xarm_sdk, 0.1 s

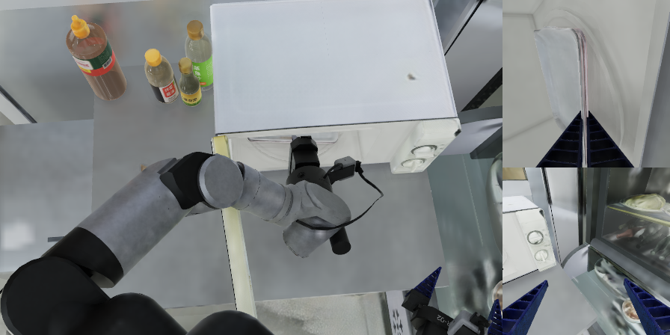R 441 -220 243, 96 15 -24, 16 -99 4, 103. L 522 210 69, 60 56 -57, -44 -36 -82, 7. Camera 138 9 1124, 24 21 -95, 66 -76 0
right.set_servo_cartesian([440.8, -219.8, 243.3, 169.9, -76.0, 19.0])
right.set_gripper_position(850)
left.set_servo_cartesian([521.8, 210.1, 69.4, -125.1, 1.8, -48.1])
left.set_gripper_position(59)

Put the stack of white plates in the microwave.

left.set_servo_cartesian([521.7, 210.0, 69.6, -125.0, 1.8, -48.0])
left.set_gripper_position(196)
